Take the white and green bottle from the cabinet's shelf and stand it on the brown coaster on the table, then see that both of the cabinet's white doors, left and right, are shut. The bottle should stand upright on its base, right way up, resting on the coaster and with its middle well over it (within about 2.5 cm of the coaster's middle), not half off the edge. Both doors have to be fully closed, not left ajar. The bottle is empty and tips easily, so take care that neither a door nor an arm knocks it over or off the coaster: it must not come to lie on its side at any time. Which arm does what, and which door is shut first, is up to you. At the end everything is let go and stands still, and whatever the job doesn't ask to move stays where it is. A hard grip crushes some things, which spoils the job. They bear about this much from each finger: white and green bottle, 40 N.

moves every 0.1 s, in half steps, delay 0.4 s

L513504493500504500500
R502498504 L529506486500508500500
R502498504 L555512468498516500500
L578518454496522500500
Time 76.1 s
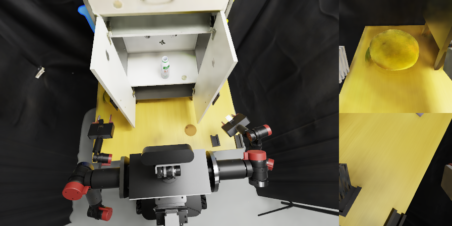C569 R590766347494582557576467556070e625763282 L388772353493533594600501507071e398763211

L601522442494530500500
L614522433494534498500e462454447
L622518434496534498500
L626512438498536500500
L626500452500538500500
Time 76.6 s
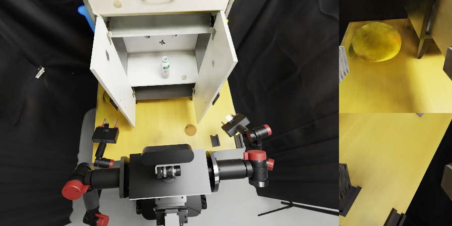C569 R590766347494582557576467556070e625763282 L404776343508536593600501491071e394757204

L629490465502538498500
L627474489506536497500
L626464506508536495500e450552590
L614452528511534493500e458562619
L603444541510530495500
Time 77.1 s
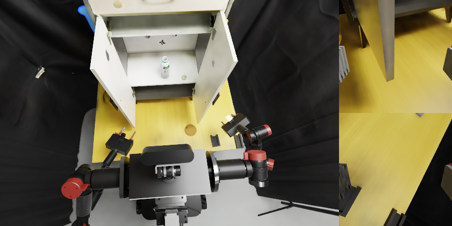C569 R590766347494582557576467556070e625763282 L437778329538537584591500458071e385753202

L594436552509522493500
L587434559509518493500
L578428571509514493500
L574422578509510493500
L563416586506504495500
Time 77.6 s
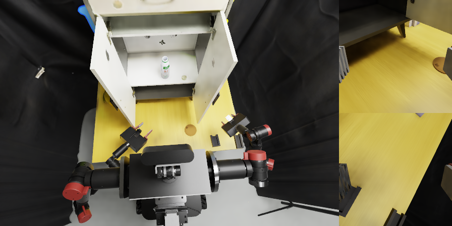C569 R590766347494582557576467556070e625763282 L465767337562530573576501435071e379765228

L553414591506498495500
L538410596506492497500e589494612
L528408601504488496500
L512404601502482498500
L500406600500478500500
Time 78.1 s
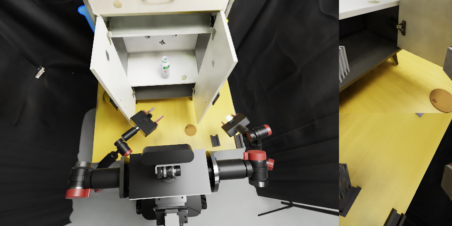C569 R590766347494582557576467556070e625763282 L482748358567523571572501431071e392771263

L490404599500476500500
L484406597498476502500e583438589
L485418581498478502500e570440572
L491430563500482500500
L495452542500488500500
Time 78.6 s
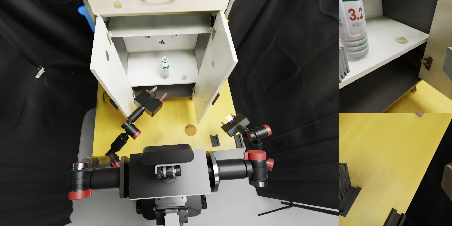C569 R590766347494582557576467556070e625763282 L483727384554524581583500445071e412764289

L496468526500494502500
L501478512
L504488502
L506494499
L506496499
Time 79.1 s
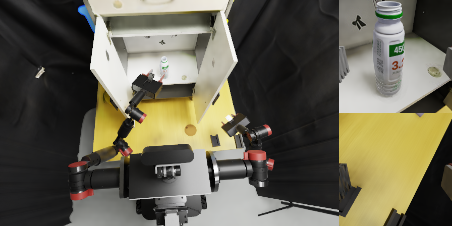C569 R590766347494582557576467556070e625763282 L478713400540526588591501458071e423753303

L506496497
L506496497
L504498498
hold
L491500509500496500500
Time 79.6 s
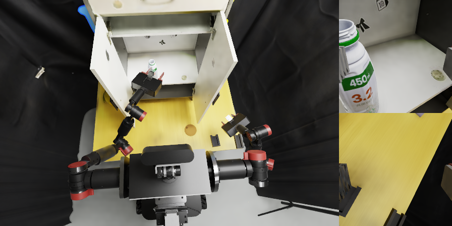C569 R590766347494582557576467556070e625763282 L478712401540526588591501459071e424751305

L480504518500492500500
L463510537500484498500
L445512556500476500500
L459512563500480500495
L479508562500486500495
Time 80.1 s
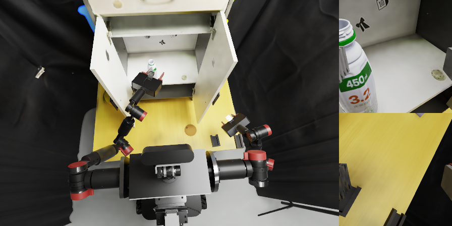C569 R590766347494582557576467556070e625763282 L477712402538526589592501461071e424751305

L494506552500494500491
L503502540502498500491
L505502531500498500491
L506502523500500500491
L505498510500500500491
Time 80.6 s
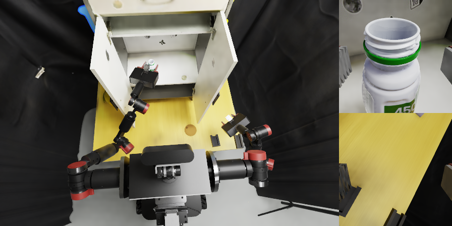C569 R590766347494582557576467556070e625763282 L468715418524526593597501475064e425748307

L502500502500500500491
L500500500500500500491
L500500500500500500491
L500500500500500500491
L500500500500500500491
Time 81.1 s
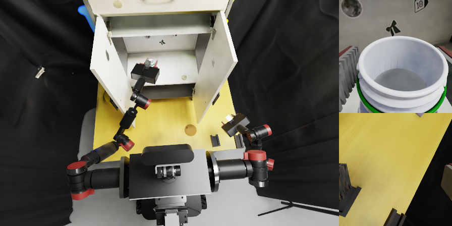C569 R590766347494582557576467556070e625763282 L470715422524526594597501475048e425746309

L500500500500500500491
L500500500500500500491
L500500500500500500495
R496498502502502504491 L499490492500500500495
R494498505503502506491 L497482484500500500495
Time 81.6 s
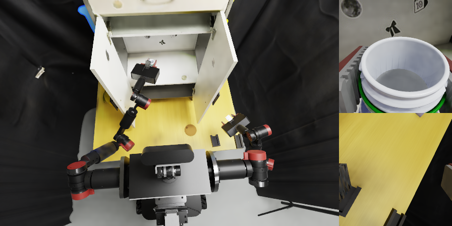C569 R590766347494582557576467556070e625764282 L470715422524526594597501475037e425746309

R487496513505502512486 L499470468500502500506
R482494519506504519489 L502462452500504500500
R474492522508502525485 L518468433500510500500
R468492525512500527488 L529480422500514500500
R466492525512498527484 L537510419500520500500
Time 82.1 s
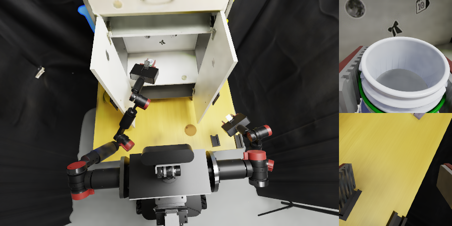C569 R589765349491580559578469554058e624764279 L468712419523527594597500476037e426746309

R466492523512494527488 L543532417500522500500
R464492523514494527485 L541568417500526500500
R462492521514496527489 L539592419500530500500
R462492519514496527485 L533610422498528500500
R462490517514496527489e470502445 L528612424498526500500
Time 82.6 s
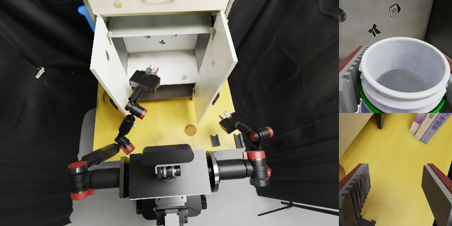C569 R581762356472569567583483553036e618767268 L476710399537526589592500462037e424752303

R461490513516496525487e468500445 L527612422498524500500
R461490513518496524490 L525610420500524500500e446544399
R459488511518496522493 L519606417500522502500e446534399
R459486509518498520500 L517604415498522500500
R467488507517498515500 L514586427498518500500
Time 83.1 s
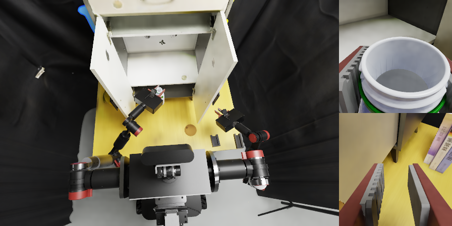C569 R571759361454550574584496555013e610769254 L485736379558526577580500440037e411767283

R473490506513500513500 L509570439498514500500
R482494502509500509500 L508546456500510500500
R488496501506500504500 L504532472500506500500e491502469
R494498501 L503514486e503502482
L500504496
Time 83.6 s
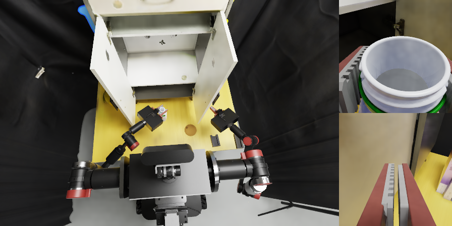C569 R562756364446529579582500557003e601768243 L490759359571526566568500427037e397773263

hold
hold
hold
hold
R494500498
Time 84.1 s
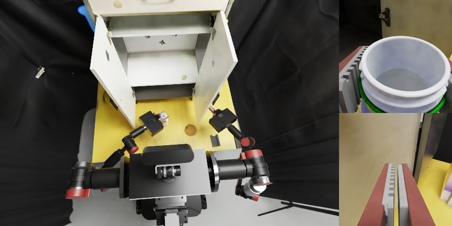C569 R560755364445526580582500557002e598768241 L491764354573526563565500424037e395773257

R488500495
R476500494
R466500493
R452500494
R442500497
R429498504
R419498509
R418498517
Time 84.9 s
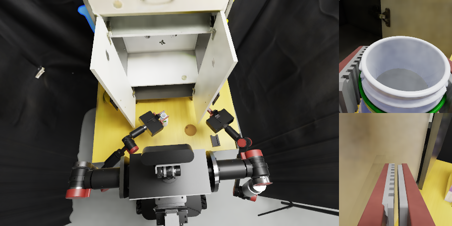C569 R553756362445526580582500557002e592768240 L491764354573526563565500424037e394773257

R418498525
R421498536
R422496544
R427496552
R431496558
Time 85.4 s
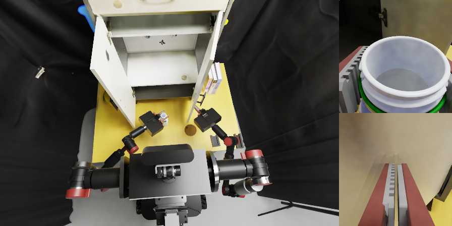C569 R533756366445526580582499557002e577768244 L491764354573526563565500424037e394773257

R440496565
R448498572
R458498575
R466496575
R478496566
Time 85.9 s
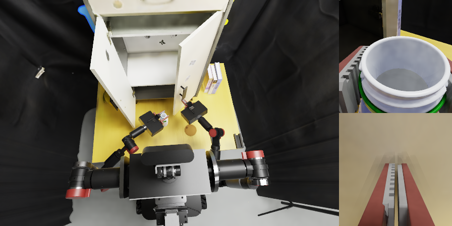C569 R514756380445526579582500557002e562767257 L491764354573526563565500424037e394773257

R487496555
R493496538
R496498526
R499500512
hold
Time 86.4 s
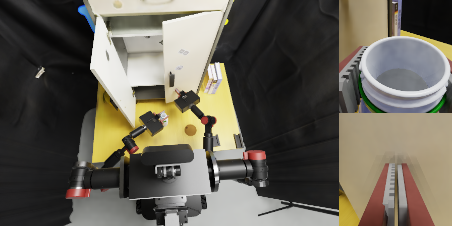C569 R506756397445526579582500557002e557766272 L491764354573526563565500424037e394773257

hold
hold
hold
hold
R511494493500500500514 L512506501500502502500
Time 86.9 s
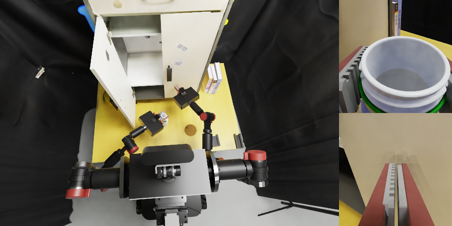C569 R505756400445526580582500557002e556765276 L491764354573526563565500424037e395773258

R519490486500500500514 L522512502500504500500
R543482471500500500520 L546524502500508500500
R562476457500500500514 L566534501500510500500
R577470448500500500520 L588542499500510500500e559502511
R581468445500500500514 L601548496500510500500e574500506
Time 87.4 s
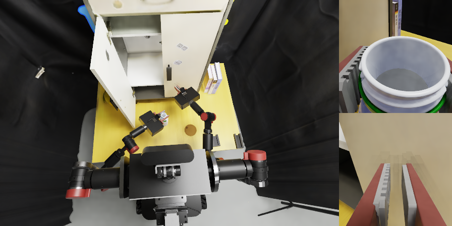C569 R507754399445526580582499557016e558766275 L492765355574526562565500424037e397773259

R579470446500500500520 L607548493500510498500
R575472448500500500514 L609546489500510500500
R555480462500500500520 L605542487500510500500
R534488477500500500514 L601540486500510498500
R515494489498500500506 L583532489500508500500e564486505
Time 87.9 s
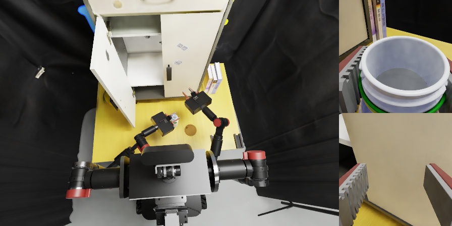C569 R526746386445526580582500557050e565769270 L515777355579527555557500418037e409773262

R504498498 L567524490e556486501
L547514492500504498500
L529510494
L512502499e517496493
Le513498491
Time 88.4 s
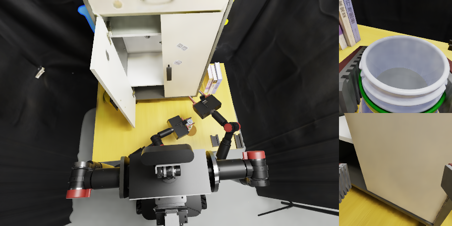C569 R535743380445526579582501557070e570770268 L540787351583527549551499414037e424771265

hold
hold
hold
hold
hold
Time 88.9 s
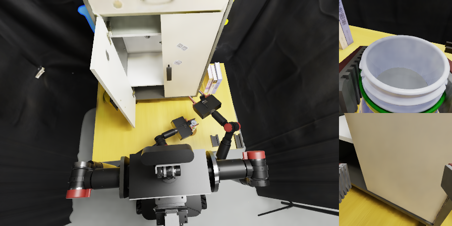C569 R535743381445526579582500557070e570770268 L543789350584526548549501413037e428769266

L500514500
L500526500
L500526500
L500520500
L500510500
hold
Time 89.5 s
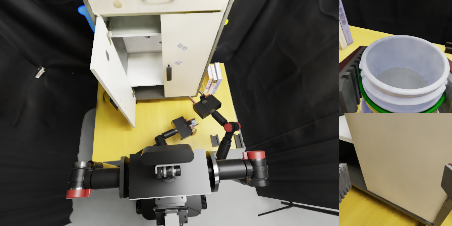C569 R535743381445526579582500557070e570770268 L544790350584526548549500413037e428769266

hold
hold
L500500500500500500521
L500502500500500500521
L500502500500500500513
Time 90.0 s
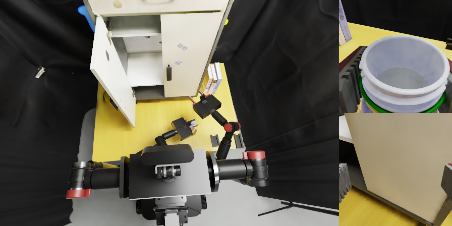C569 R535743381445526579582500557070e570770268 L544793350584526548549500413037e428769266

hold
hold
hold
L492488495500500496500
L485474491502500494500
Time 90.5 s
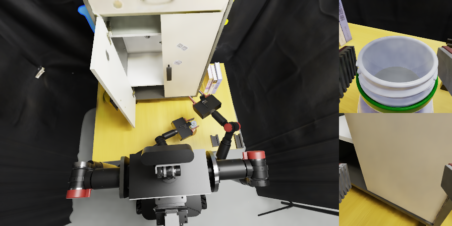C569 R535743381445526579582501557070e570770268 L544793350584526548549500413057e427770266

L466454477507502491500
L451436466509502485500
L433436458507502485500
L419438455505500486500
L405454462505496490500e418510443
L396464467505494492500
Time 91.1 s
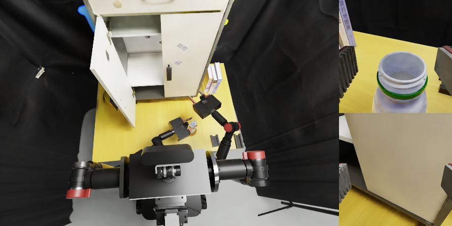C569 R535743381445526579582501557070e570770268 L536784347586517549549501413057e418772262

L383482482500488498500
L372496493498484502500
L370508499496480506489
L367516501493478507489e451478416
L368522497491478509484
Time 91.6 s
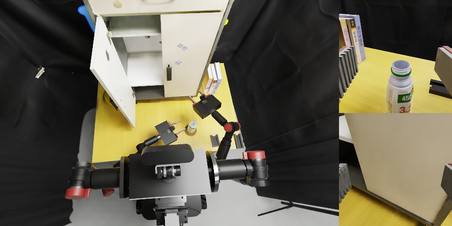C569 R535743381445526579582501557070e570770268 L511770338585507553553500415057e398773248

L370524491491478509488
L371524477489478509484
L374522467489480509488
L377520462487482511484
L377518458487482511488
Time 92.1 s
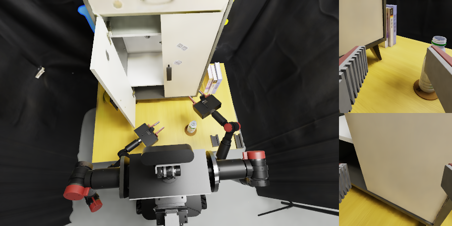C569 R535743381445526579582501557070e570770268 L476774338572516568569500427038e383767227

L380514468487484509485
L383512478487486509490e437434463
L397508507489486507493
L411506529491488507500
L429498554494490505500
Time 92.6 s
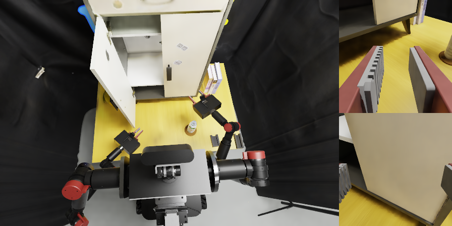C569 R535743381445526579582501557070e570770268 L443778330557530577580500441012e371754210

L444496572496492504500
L469492580e461524581
L489490579e469526588
L501490560
L505492541
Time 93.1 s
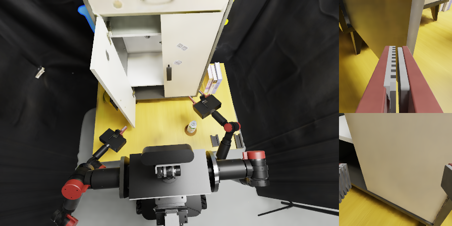C569 R535743381445526579582501557070e570770268 L421779339547538580586500450002e360748213

L504498518
L502498504
hold
hold
hold
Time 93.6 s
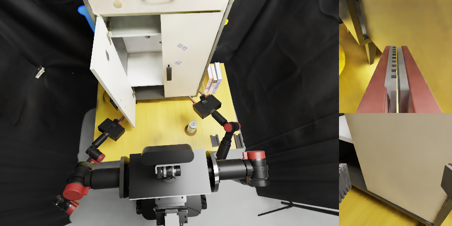C569 R535743381445526579582501557070e570770268 L419776353546537581587502450001e356753227

hold
L506500500
L510500499
L522500498
L534500497
L546500502
L556500507
L565498515502498498500
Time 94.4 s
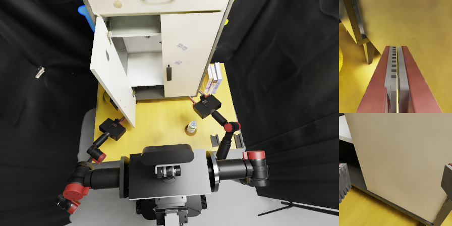C569 R535743381445526579582501557070e570770268 L422778352546538580587500450001e360756228

L574498522
L578496533500496500500
L577496541
L574494550500496498500e578528557
L570496556e571520560
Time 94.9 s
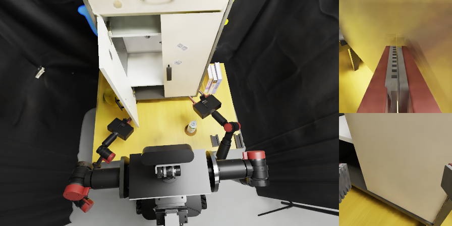C569 R535743381445526579582501557070e570770268 L437778355545538581587500451001e376766231

L561496563502498500500
L556494569502496500500
L548494574
L542494578500496500500
L531494581
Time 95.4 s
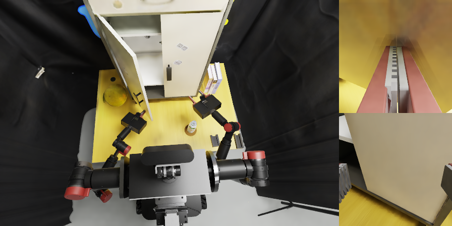C569 R535743381445526579582501557070e570770268 L456778368543538582588500453001e398773245

L523494582502496500500
L514494569
L507496557500498498505
L503496540500498498505
L500496526
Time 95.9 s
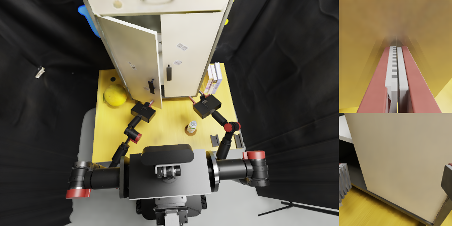C569 R535743381445526579582501557070e570770268 L467778387541538583590501456001e410773262

L501498512
hold
hold
hold
hold
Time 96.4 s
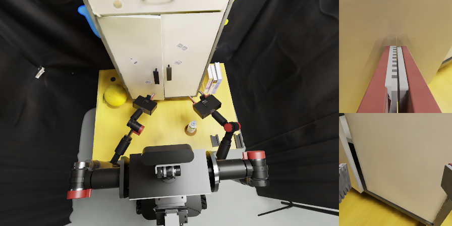C569 R535743381445526579582500557070e570770268 L467778397539538584590501457001e413771271

hold
L495496492500500500517
L490494481500500500517
L479488460500500500526
L469484441500500502518
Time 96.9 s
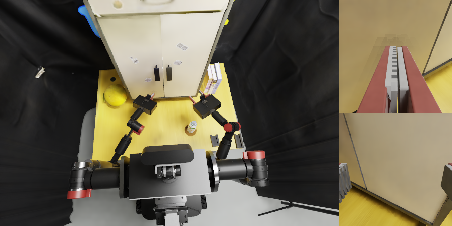C569 R535743381445526579582500557070e570770268 L467778397539538584590501457001e412771270

L465482435500500502527
L465482435500500500517
L476488452500500500526
L485496469500500502518
L493498485500500502510
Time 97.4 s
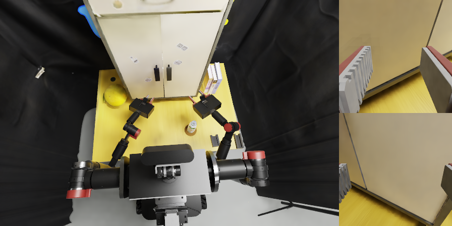C569 R535743381445526579582501557070e570770268 L461773386539537584591500458043e409773263

L496500496
hold
hold
hold
hold
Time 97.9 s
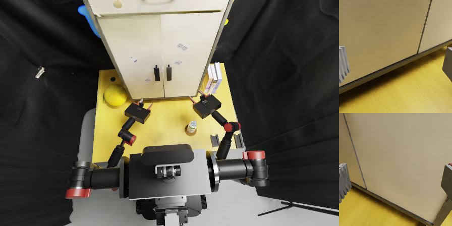C569 R535743381445526579582501557070e570770268 L457771379539538584591500458069e406774256

hold
hold
hold
hold
hold
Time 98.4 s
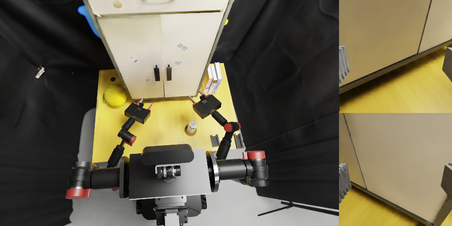C569 R535743381445526579582501557070e570770268 L457771379539538584591500458069e406774256

hold
hold
hold
hold
hold
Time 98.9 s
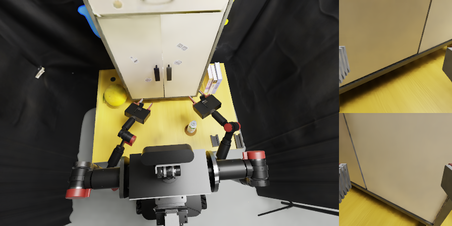C569 R535743381445526579582500557070e570770268 L457771379539538584591500458069e406774256

done
